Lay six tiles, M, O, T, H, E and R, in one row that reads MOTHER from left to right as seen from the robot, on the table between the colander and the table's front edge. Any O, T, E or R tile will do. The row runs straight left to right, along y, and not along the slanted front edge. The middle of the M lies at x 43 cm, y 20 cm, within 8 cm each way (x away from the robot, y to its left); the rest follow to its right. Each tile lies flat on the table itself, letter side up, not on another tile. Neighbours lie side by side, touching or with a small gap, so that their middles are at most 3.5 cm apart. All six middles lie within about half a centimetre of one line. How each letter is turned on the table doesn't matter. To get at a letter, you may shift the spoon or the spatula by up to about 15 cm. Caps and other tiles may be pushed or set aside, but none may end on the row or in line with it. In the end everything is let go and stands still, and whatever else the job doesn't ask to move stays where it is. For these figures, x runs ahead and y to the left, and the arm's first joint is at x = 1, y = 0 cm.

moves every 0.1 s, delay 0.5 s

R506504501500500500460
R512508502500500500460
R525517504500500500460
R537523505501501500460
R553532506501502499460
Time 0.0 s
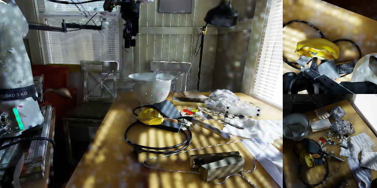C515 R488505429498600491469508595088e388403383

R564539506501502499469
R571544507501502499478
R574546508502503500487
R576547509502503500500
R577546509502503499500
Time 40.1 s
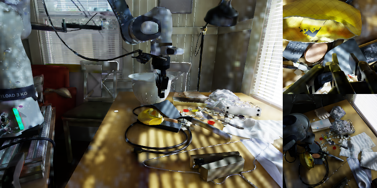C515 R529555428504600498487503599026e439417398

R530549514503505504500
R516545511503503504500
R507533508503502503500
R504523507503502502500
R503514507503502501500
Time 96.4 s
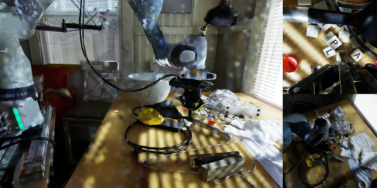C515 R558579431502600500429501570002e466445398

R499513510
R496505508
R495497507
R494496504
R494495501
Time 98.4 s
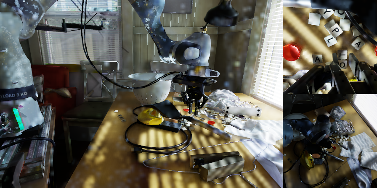C515 R561577433500600500429500570026e467447399

R502500501
R502500501
R502501501
R502501501
hold
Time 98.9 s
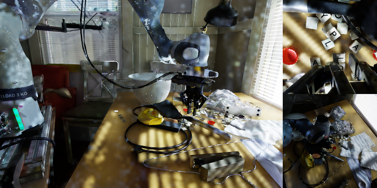C515 R560577433500600499429500571026e467446400

hold
hold
hold
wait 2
R501502500
R501502500
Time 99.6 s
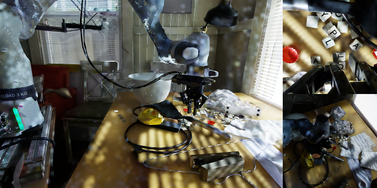C515 R560577433500600500429500571026e466446400

R501503499
R502503499500499500500
R502503500
R502504500
R502504500
R501505500
R501505500
R502505500
R502505500
R502505500
R502505500
R502504500
R502503500
R503502500
R503501500
R503501500
R503501500
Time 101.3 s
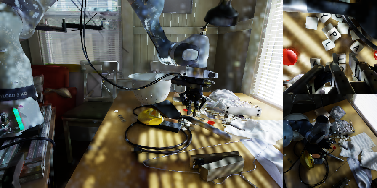C515 R560579433500600500429500571026e467447400

R503502500
R502502500
R502502500
R502502500
R502502499
R502502499
R502502499
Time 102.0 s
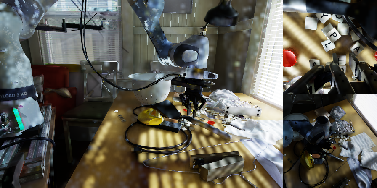C515 R560579433500600500429500570026e467447400

R502502500
R502503500500500500474
R502503500500500500474
R501503500500500500477
R501503500500500500482
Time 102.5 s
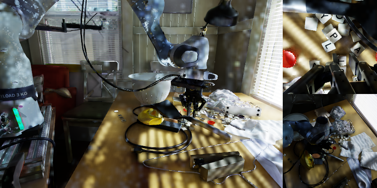C515 R560580433500600500429500570026e467447400

R501499500500500500482
R501496500500500500482
R501495500
R501495500
R500495499
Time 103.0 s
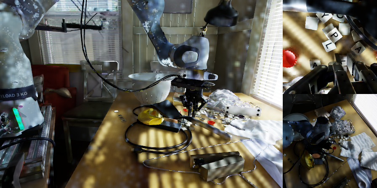C515 R560580433500600500429500570017e467448400

R499495499
R498495499
R498495499
R498494499
R498494499
R498494499
R498494499
R497495499
R497495499
R496497499
R496498499
R496500499
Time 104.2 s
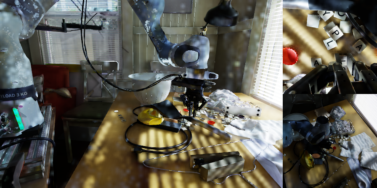C515 R561579433501600500429501570017e467447400

R497500500
R497501500
R498501500
R498500500
hold
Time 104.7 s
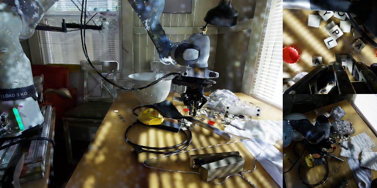C515 R561578433501600500429501570017e467447400

hold
hold
R500493499
R500486500
R500471500
R499459500
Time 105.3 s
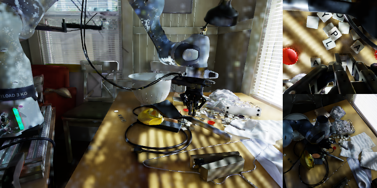C515 R560578433500600500429500570017e467446400

R483449497500503501490
R467445494500506501490
R445456491500508501490
R429468490500510501490
R418483491501511500490
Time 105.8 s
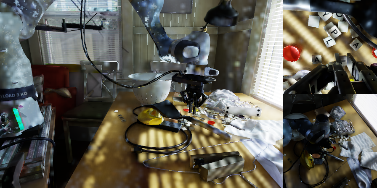C515 R561572433501600500429501570017e464442399

R415492493501512499490
R415496496501512498490
R417496499501512498490
R419494504501512498490
R421493508502512497490
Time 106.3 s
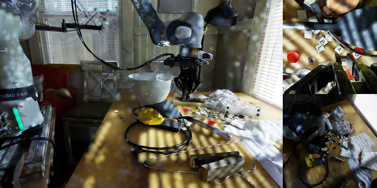C515 R545558430499600499433500574017e453427397

R424492513502511497490
R426492516502511497490
R428492520501511496490
R430492523501512496490
R434502525502512496490
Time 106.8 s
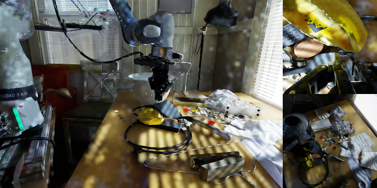C515 R514559429497600498441500581017e436414395

R438511526502512496490
R455524523502511497490
R469534520502509497490
R489536516502506497490
R501538514503504498490
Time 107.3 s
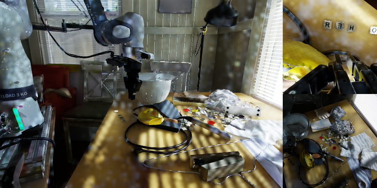C515 R484559434497600498450501586017e422408396

R509534513503503499490
R512530512502503500490
R514523513
R516518515
R517513515
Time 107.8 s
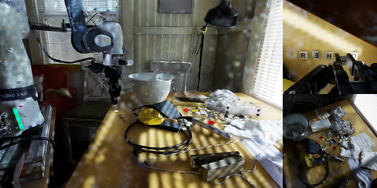C515 R468569438500600498456502590017e421408399

R517510515501502498490
R516508514501502498490
R516507513501501498490
R515507513502501498490
R516507512502501498490
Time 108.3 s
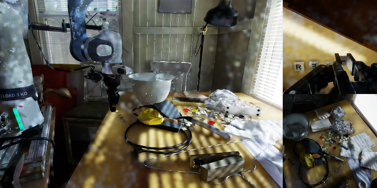C515 R467575437498600499457501590017e429411402

R513507511
R511507509
R510506508
R509505508
R509505508
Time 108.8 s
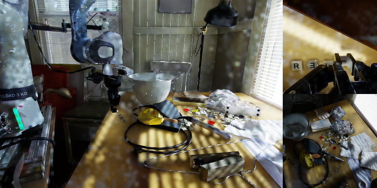C515 R468577438499600499457500590017e430412403

R509505508
R508505506
R505505504
R503504502
R501503501
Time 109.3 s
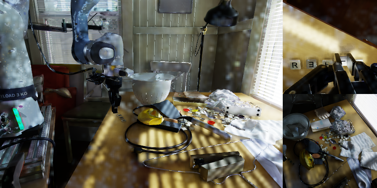C515 R469578439499600500458500591017e432414404

hold
hold
hold
hold
hold
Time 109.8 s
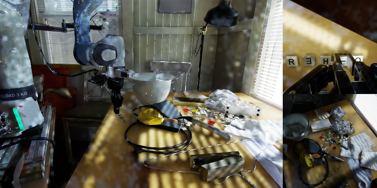C515 R471579441500600500458500591017e434415405

R501499500
R501498500
R501498500
R501498499
R501499499500500500514
R500500499499500500509
R500500499499500500509
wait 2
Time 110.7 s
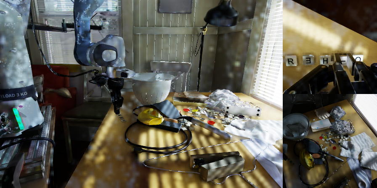C515 R471579441500600500458500591017e434415406

hold
hold
R500492499
R500485499
R500469499
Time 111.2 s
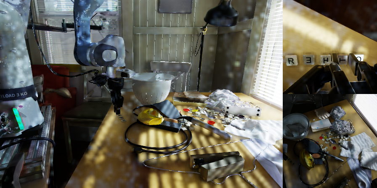C515 R472579441500600500458500591026e434415406

R500453498500499500500
R513440490500494500500
R525432481500489499500
R542443472500484499500
R555456469500482500500
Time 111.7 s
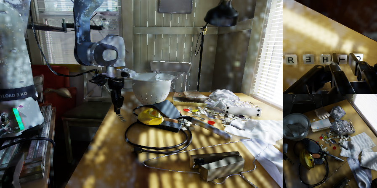C515 R472578442500600500458500591026e431414404

R564475472500482501500
R570490476501483502500
R574500484501483503500
R576506490501483503500
R579509498501482503500
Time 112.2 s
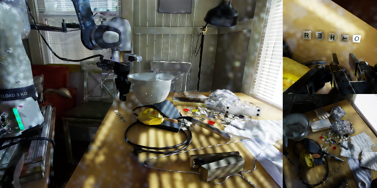C515 R483559438502600499447502585026e421408397

R581510503501482503500
R582510510501482503500
R583510514501482503500
R582509521501482502500
R582509525501482502500
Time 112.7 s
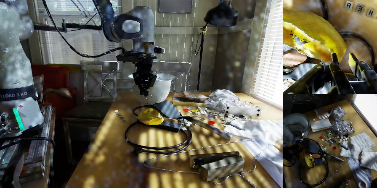C515 R510554430502600499432502573026e429411395

R579517529501481502500
R576525533501481502500
R562539531501484502500
R549550528502487503500
R532551520502492503500
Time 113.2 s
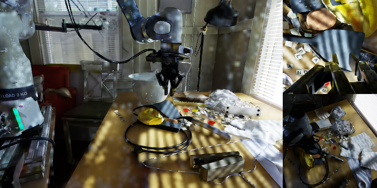C515 R538554434502600499419502558026e447422397

R520547513502495502500
R512535507501496501500
R508525505501497500500
R507516505502497500500
R506511504502497499500
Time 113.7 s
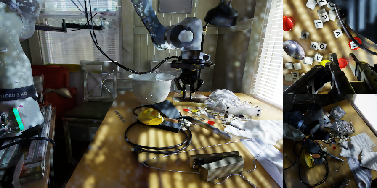C515 R558565443501600499410502544026e461438400

R506508504502498499500
R505506503502498499500
R505505503502498499500
R505504503502498499500
R505504503502498499500
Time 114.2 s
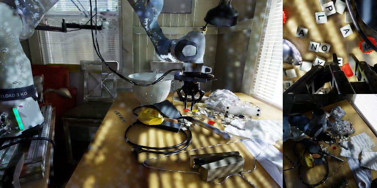C515 R559576444499600498410500543026e467448402

R504504503502498499500
R504505503502498499500
R503505503
R502504502
R502503502
R501502502
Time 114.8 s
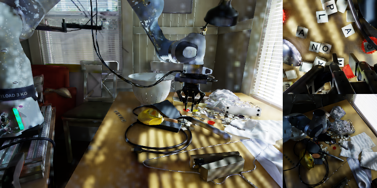C515 R560577444500600498410500543026e468449402

R501501501
hold
hold
hold
hold
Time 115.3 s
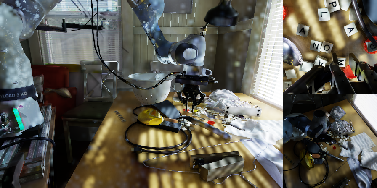C515 R561578444500600499409501542026e468450402

hold
R499501501
hold
R499501501500501500500
R499502501
R499502501500502500500
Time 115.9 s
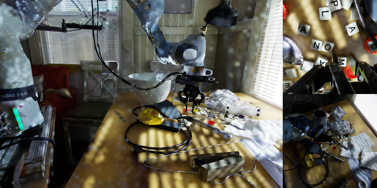C515 R561578445500600500409501541026e468450402

hold
hold
R500501500
R500501500
R500502501
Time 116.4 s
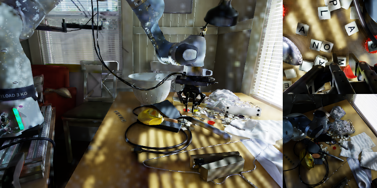C515 R561579445500600500409500542026e468451402

hold
R500502501
hold
R500501500
R501501500
R501502500
hold
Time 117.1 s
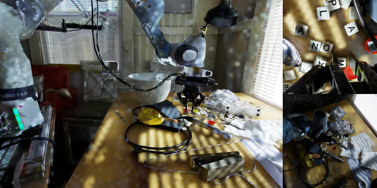C515 R560579445500600500409500542026e468451403

hold
R500502500
hold
R500502499500500500474
R500503499500500500474
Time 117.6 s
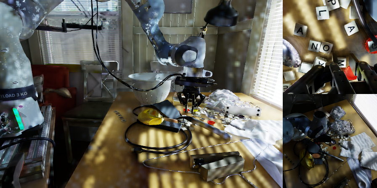C515 R561580445500600500410500543026e468451403

R500503500500500500477
R499503500500500500482
R499499500500500500482
R499496500500500500482
R499495500
